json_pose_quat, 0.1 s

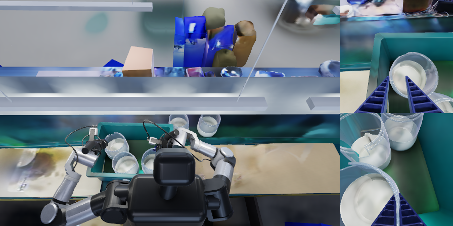R 353 82 214, 12 62 -77, 98 -17 2, 6. L 397 410 284, 74 -1 -67, -1 -100 0, 32. Camera -177 6 1416, 56 -2 -82, -2 -100 2
{"right": {"position": [0.353, 0.082, 0.214], "rotation": [0.210, -0.719, -0.607, -0.264], "gripper": 0.006}, "left": {"position": [0.397, 0.410, 0.284], "rotation": [0.004, 0.913, -0.005, 0.408], "gripper": 0.032}}

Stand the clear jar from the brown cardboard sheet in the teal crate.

{"right": {"position": [0.351, 0.081, 0.197], "rotation": [0.211, -0.720, -0.608, -0.261], "gripper": 0.000}, "left": {"rotation": [0.005, 0.913, -0.004, 0.408]}}
